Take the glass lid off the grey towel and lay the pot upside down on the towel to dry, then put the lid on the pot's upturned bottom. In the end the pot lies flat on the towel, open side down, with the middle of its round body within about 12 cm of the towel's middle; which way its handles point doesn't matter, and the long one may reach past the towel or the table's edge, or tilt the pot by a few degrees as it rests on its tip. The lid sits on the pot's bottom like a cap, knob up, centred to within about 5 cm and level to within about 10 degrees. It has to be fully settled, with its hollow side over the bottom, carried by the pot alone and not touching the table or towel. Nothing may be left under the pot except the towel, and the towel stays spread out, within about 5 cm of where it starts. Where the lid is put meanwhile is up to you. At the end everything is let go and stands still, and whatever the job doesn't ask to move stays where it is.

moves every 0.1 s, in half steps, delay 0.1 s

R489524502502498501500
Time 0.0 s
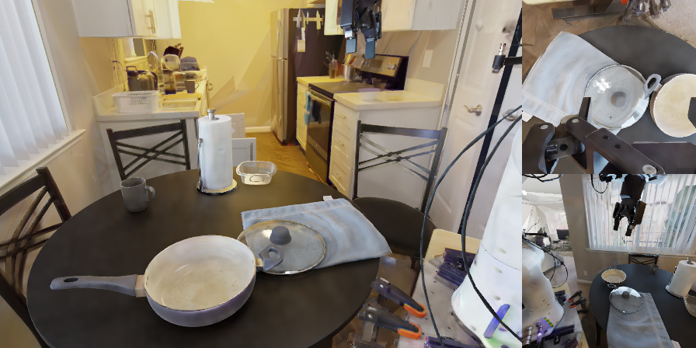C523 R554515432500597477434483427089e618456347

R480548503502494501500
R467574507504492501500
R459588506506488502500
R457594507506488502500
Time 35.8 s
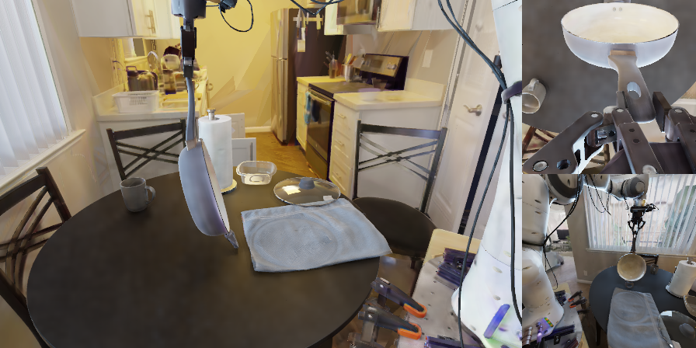C523 R455522440490599497520499402029e562470376

R504468534500508504490
R506478522499508502490
R509486514499506502490
R512492513499506502490
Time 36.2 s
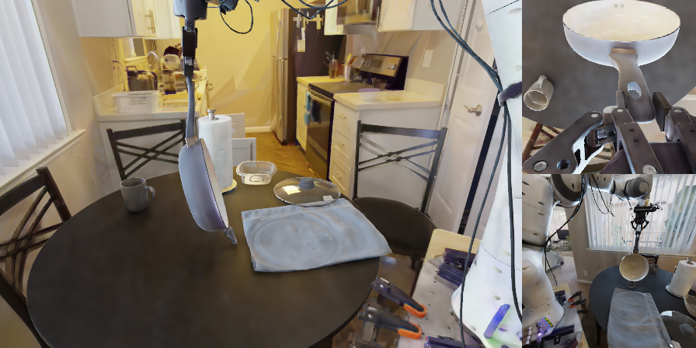C523 R453522444488599498519500402029e561472379

R514492514499506502490
R514498514500506500490
R514504514500508500490
R514510514500508500490
R514516514500508500490
R516516513500508500490
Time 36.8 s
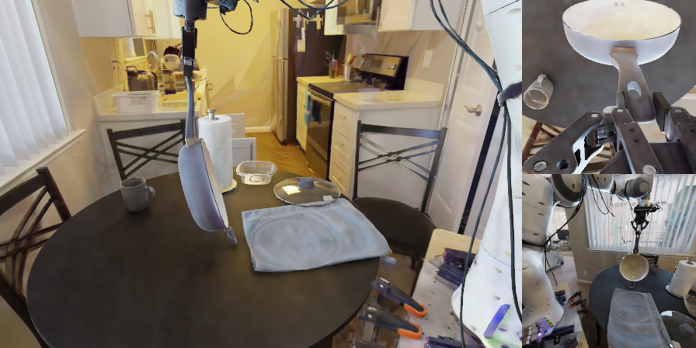C523 R453522445487599497519500402029e560473379

R518516514500506500490
R521516512499506497490
R523516511499506497490
R523516511499506497490
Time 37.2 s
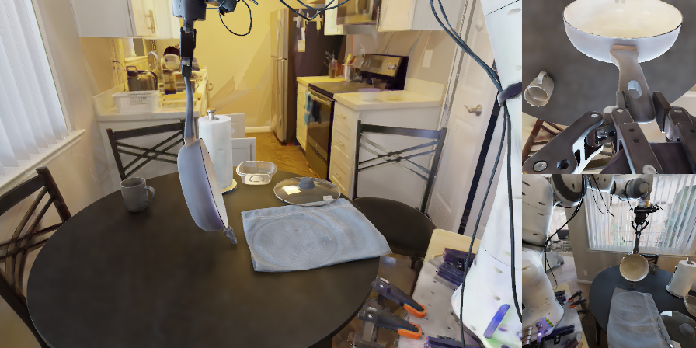C523 R452522445485599497519500402029e560473379

R523516511499508497490
R524516509500506496490
R525516508500506496490
R523516507500506496490
R523516507500506496490
R523516507500506496490
R523516507500506496490
R523516507500506496490
R523516507500506496490
R538512508498506499490
R549508511499506502490
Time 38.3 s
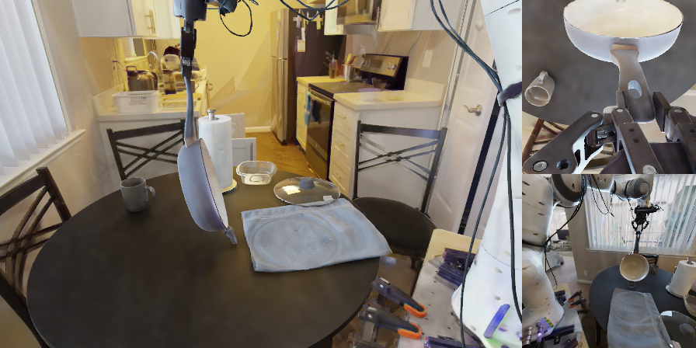C523 R452522445485599497519500402029e561472379

R571502511498506506490
R588498511496504509490
R606498509497504514490
R620498506496504516490
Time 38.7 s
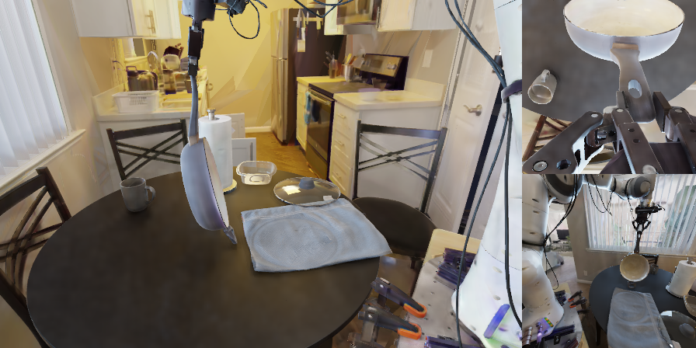C523 R456522447480598496518500402029e566469377

R628502503498504516490
R634504499498504516490
R633506496498504516490
R631508493499502514490
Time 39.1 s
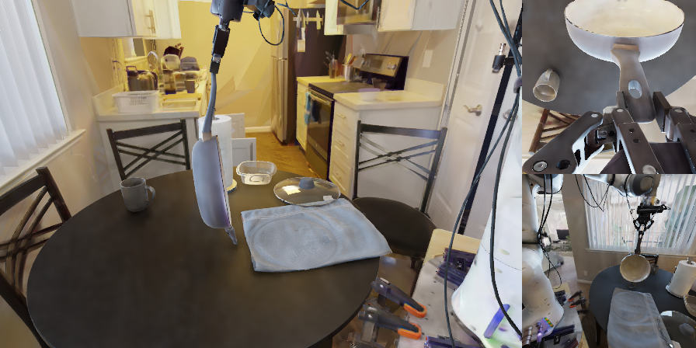C523 R470521451471596495517500402029e578462372

R626512491497502514490
R620514491497502514490
R612514488497502512490
R608516488497502512490
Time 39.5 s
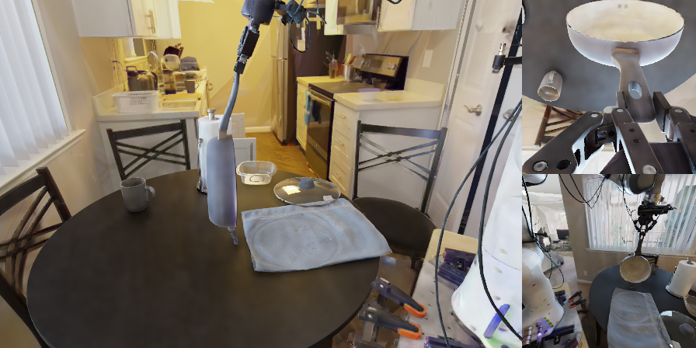C523 R485521453464593494517501402029e589457367

R601516488496502511490
R597518488496504511490
R593518487496504511490
R589518486496502511490
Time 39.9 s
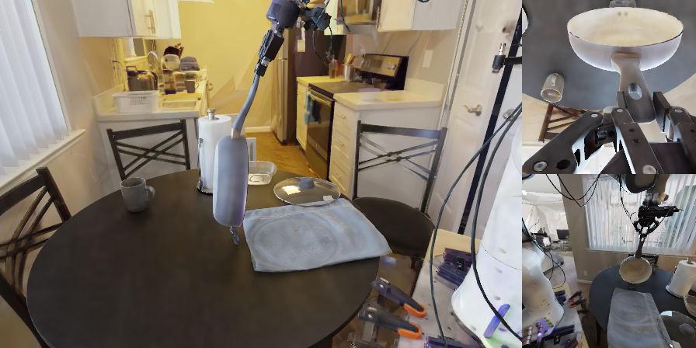C523 R497523455459591494517501402030e597456362

R587520487496502511490
R585520486496502509490
R582520487496502509490
R579522486496502509490
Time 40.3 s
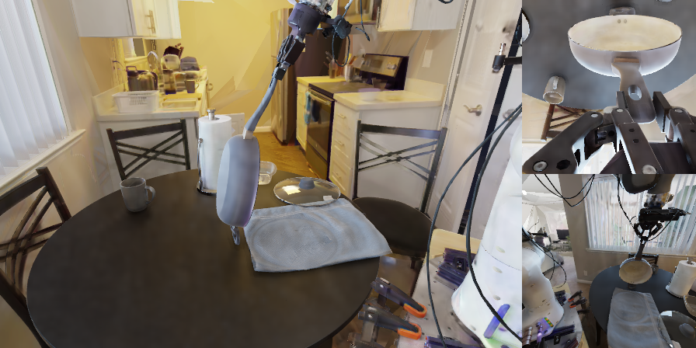C523 R509526457455589493517501402030e602455359

R577522485497504507490
R575524484495504507490
R574524486496504505490
R572526487496502505490
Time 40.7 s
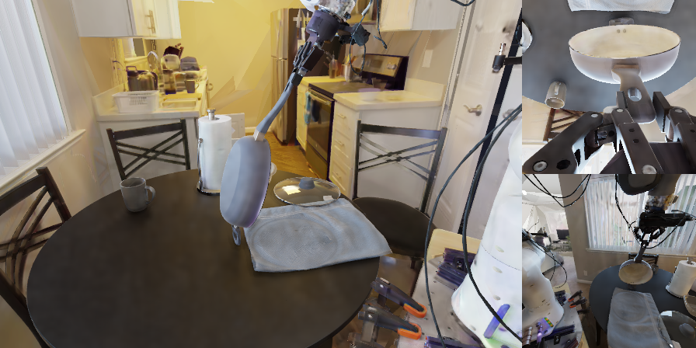C523 R520530458453588493517501401029e606455357

R572528487
R571528489
R569530488
R569530488
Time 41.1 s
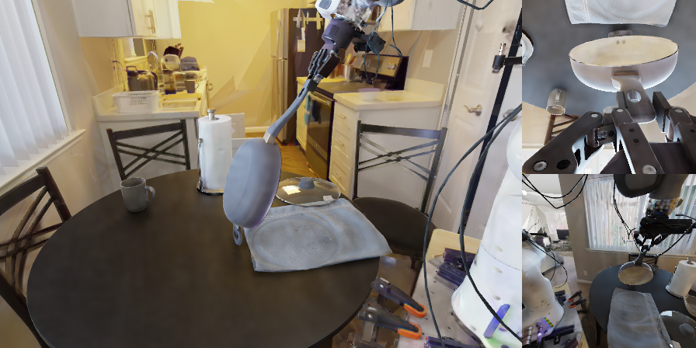C523 R528534459452588492517501402029e609455356

R567532488
R565534487
R565534489
R563536488
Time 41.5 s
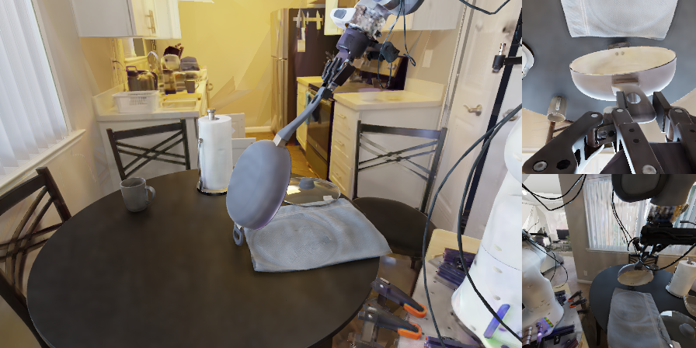C523 R540540461452587492517500402029e611455355

R563536488
R560538489
R558538488
R558540488
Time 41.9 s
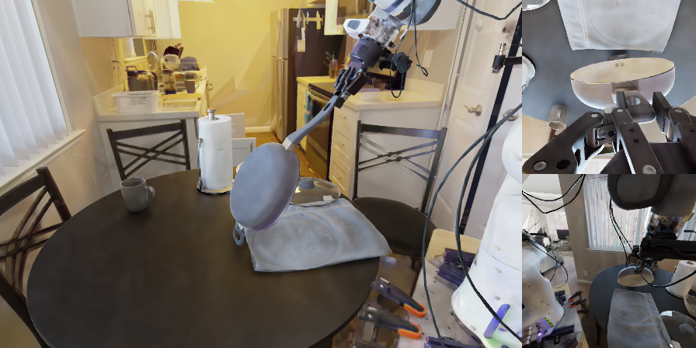C523 R549546462452587492517501402029e612455355

R556542490
R555544491
R554544493
R552546494
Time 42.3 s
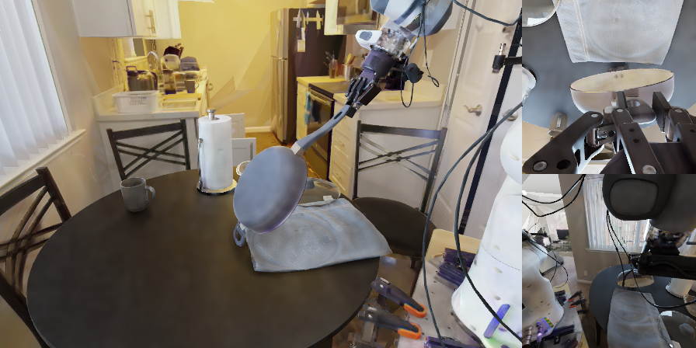C523 R556552462452587492517501402029e612455356

R550546494
R547546495
R543548493
R541548494
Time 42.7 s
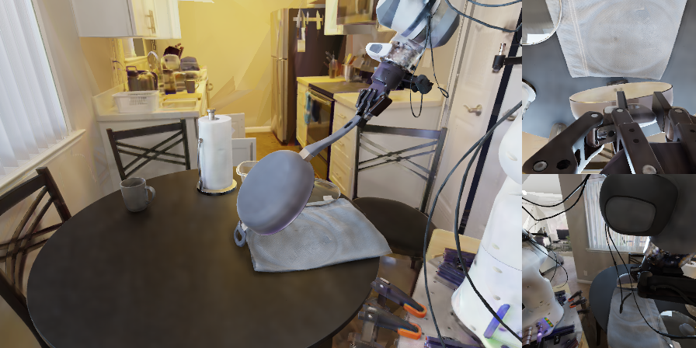C523 R566561464453588492517501402029e611455359

R541550494
R538552496497504503490
R538554496
R538556496497502501490
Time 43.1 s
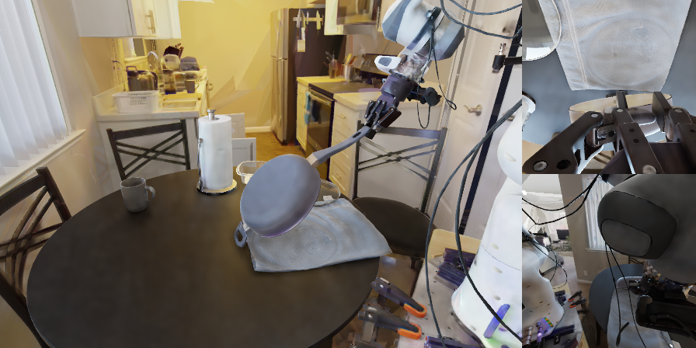C523 R573569465453588492517501402029e609456363

R540558496
R542562497
R542564497497504501490
R546566499
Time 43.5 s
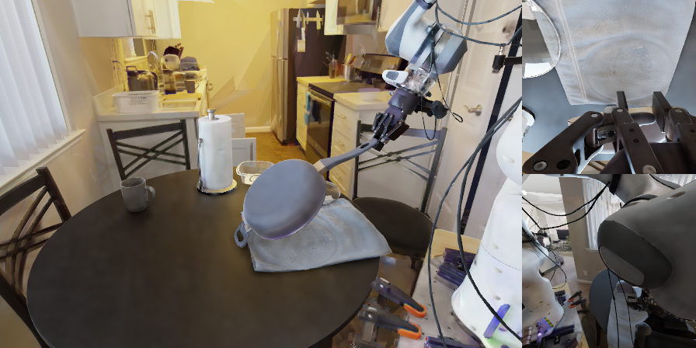C523 R581579465454589492518501402029e606457369

R545570500498504499490
R547570501498502499490
R548572504499502497490
R549574506
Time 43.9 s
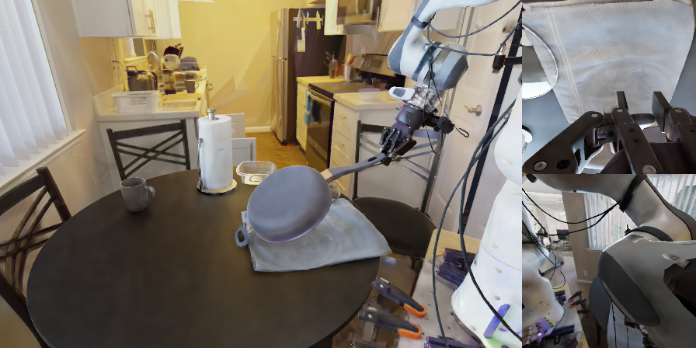C523 R588591466456589492517500402029e601459377

R536550508
R534552511501502498490
R533554515
R525542514501504498490
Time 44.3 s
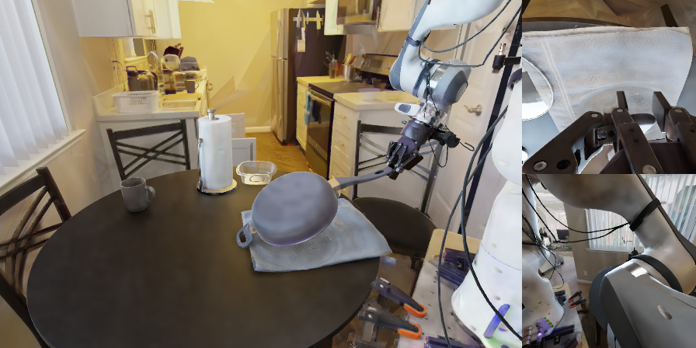C523 R595602465458590492518500402029e597463386

R525554514
R526562515501504496490
R520552514
R520560514501504496490
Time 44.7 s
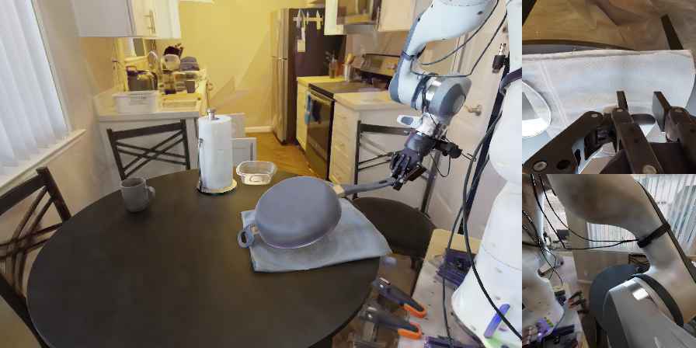C523 R599610466460591492518500402029e594466392

R518566515
R513554516501504498490
R511562515501504498490
R511568517501504496490
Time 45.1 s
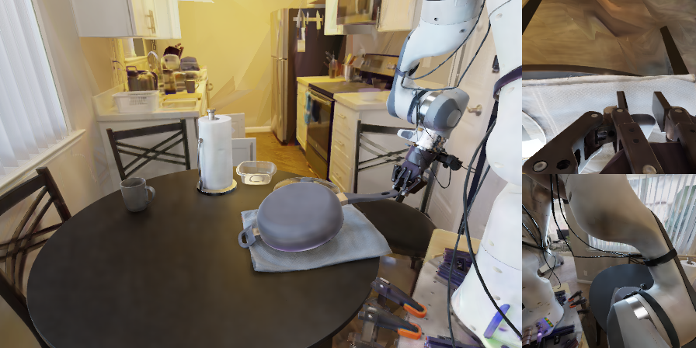C523 R602621466463593492518499402029e591472400

R507554516503506499490
R505560515503506497490e510536540
R502558516503506497490e515534538
R500548515503506499490
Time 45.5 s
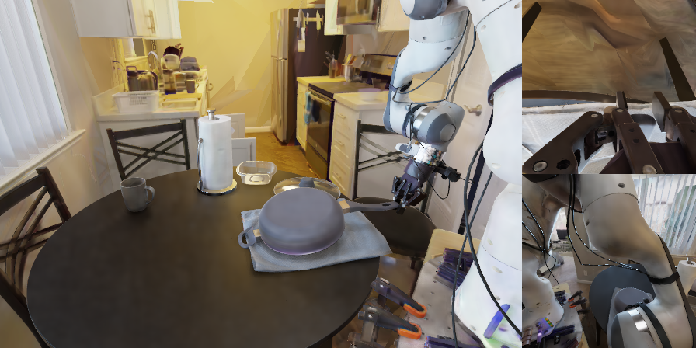C523 R605633466467594492519499402029e589479408

R496542516502506501490
R493534517504506501490
R493528517504506501490
R492522516504506501490e522512515
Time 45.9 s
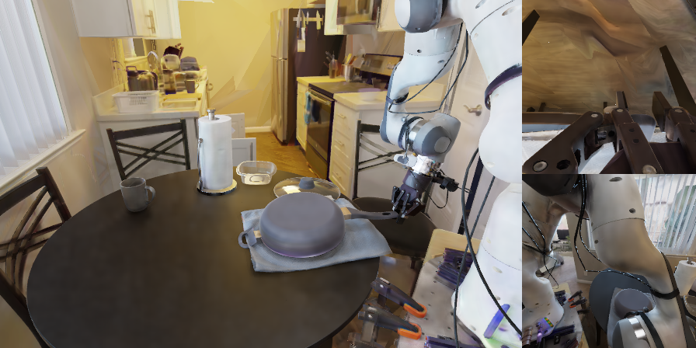C523 R606642466469595492519498402029e590485413

R492510516504506501490e528502506
R492504516503506503490
R490498513503506503490
R490498513501506503490
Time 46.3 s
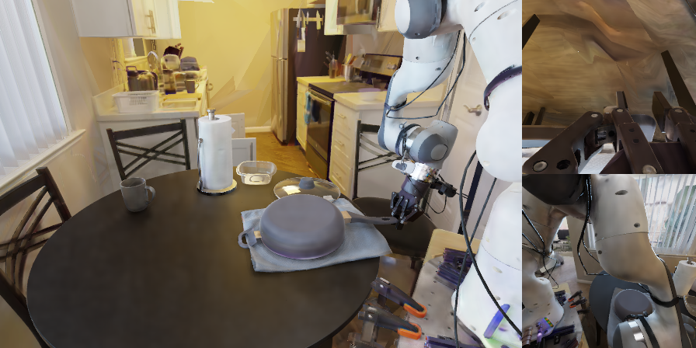C523 R606647466471595493519499402029e591488416

R492500514502506501490
R492502514502506501490e527498502
R490500513501508503490e532496502
R491494512501508503490
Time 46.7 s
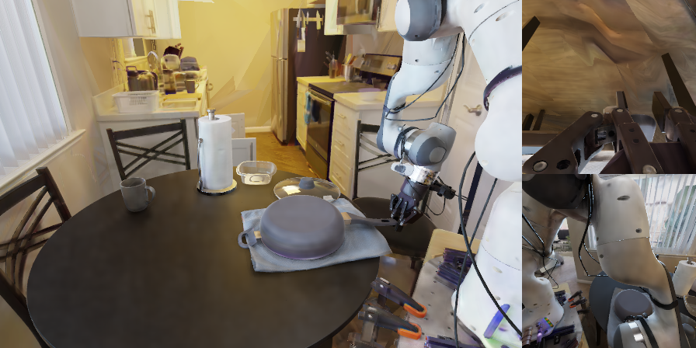C523 R606649467472596493520499402029e592489417

R491488512500508504490
R491482512501508503490
R490482513501508503490
R490482513501508503490
